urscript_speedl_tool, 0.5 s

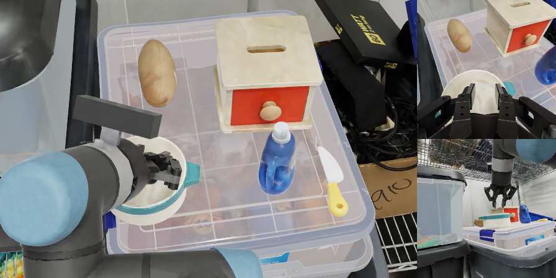R -76 639 473, 24 70 68, 94 -1 -33, 30. Camera 999, 0 79 62, 100 0 0

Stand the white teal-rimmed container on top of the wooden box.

speedl(in_tool([-0.063, 0.038, -0.063, -0.43, 0.07, 0.40]), a=5)
rq_move(164)
